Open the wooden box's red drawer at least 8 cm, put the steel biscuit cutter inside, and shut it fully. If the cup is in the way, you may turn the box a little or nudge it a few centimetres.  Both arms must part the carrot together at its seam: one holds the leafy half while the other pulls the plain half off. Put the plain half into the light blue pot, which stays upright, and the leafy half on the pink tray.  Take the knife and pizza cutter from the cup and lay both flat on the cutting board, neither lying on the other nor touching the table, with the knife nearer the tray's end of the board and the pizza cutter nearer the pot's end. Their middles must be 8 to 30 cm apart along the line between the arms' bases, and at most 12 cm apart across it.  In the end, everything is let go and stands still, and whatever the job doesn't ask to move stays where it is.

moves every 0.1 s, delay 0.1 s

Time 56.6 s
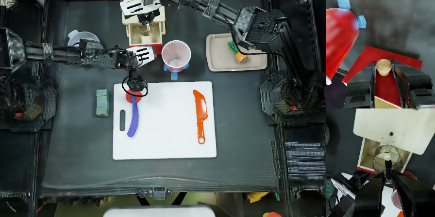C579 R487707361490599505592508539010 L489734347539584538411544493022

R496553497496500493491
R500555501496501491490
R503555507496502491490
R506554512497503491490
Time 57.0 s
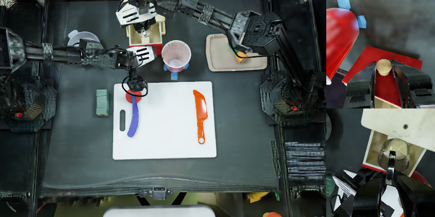C579 R484717356494600502591505541011 L489734347539584538411544493022

R507533515499503495490
R502518505499501497490
R499517498499500497490
R499518497498500497490
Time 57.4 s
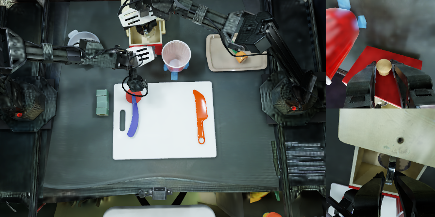C579 R486724361498600501592501538011 L489734347539584538411544493022

R498516498
R497515498
R497513497
R498511497
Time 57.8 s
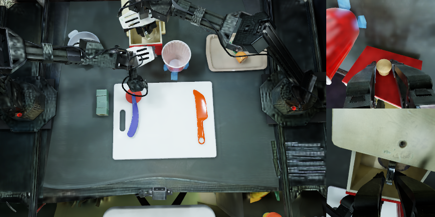C579 R486727361499600501592501538011 L489734347539584538411544493022

R498510496
R499510496
R499510496
R499506497
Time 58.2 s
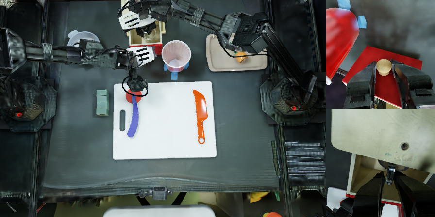C579 R486728361500600500592500538011 L489734347539584538411544493022

R499503497
R499501498
hold
hold
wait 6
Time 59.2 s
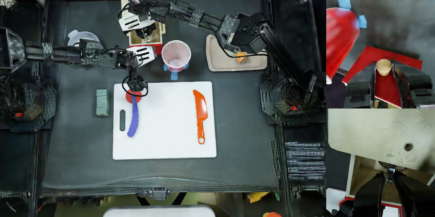C579 R486729360500600500592500538011 L489734347539584538411545493022

R500500500500500499516
R499500500500500499516
R499499500500500500512
hold
hold
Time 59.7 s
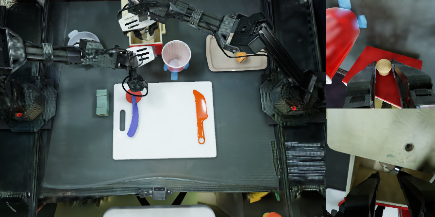C579 R486730360501600500592499538025 L489734347539584538411545493022

hold
hold
R500498501
R500497501
R500488501501500501500
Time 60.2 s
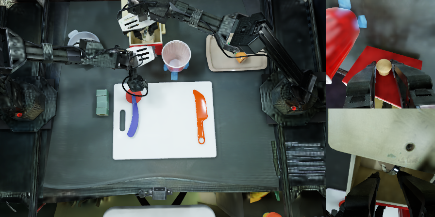C579 R486729360501600500592499539025 L489734347539584538411545493022

R500479501502500503500
R500467500502500504500
R500454500503500506500
R501456500503500506500
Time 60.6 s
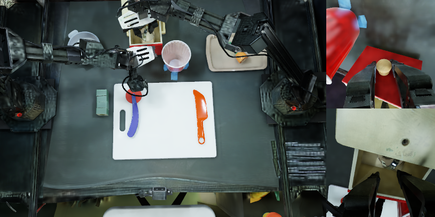C579 R486722360499600501592501539025 L489734347539584538411545493022

R507456498502500505500
R514456496502500504500
R515464496501500503500
R523474494 L500501502
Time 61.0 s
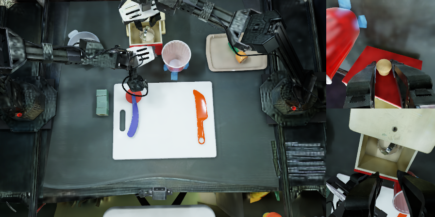C579 R488709359493600503592505539025 L489734347539584538411545493022

R533482491 L500500505
R535485492500500499500 L500500506500499500490
R538487493 L500500513
R542491493499500498500 L499501518
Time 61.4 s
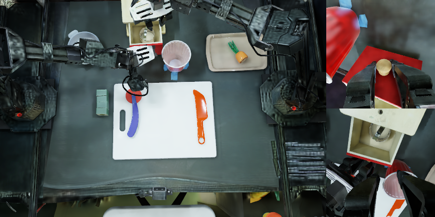C579 R498703355494600503592505539025 L489734348539584538411545492022

R544493493499501497500 L499501523
R531496497 L500501516
R531497496 L499502519500498500490
R537498494498500498500 L499502524
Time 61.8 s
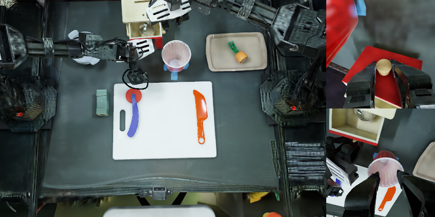C579 R509701352496600503592503539025 L489734354539584538411545492022

R542495493498500497500 L499501530
R531498496 L498502523
R528500496 L499501520500498500490
R528501495498500497500 L499502518
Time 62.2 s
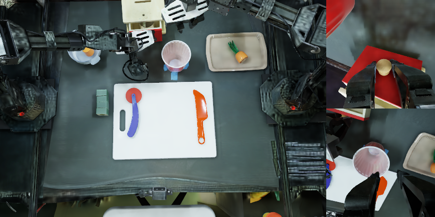C579 R520698350497600502592502539025 L488734362538584539411545491022

R527500496 L499502519
R524501497 L498502517
R520503497 L498502514500498500490
R514504499 L498502510
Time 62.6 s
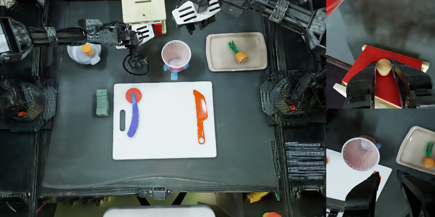C579 R527696349498600501592501539025 L488734367538584539411545490022

R512504500 L499502509
R512504500 L498501510
R512504500499501497500 L498501509
R512504500498501497500 L498501509
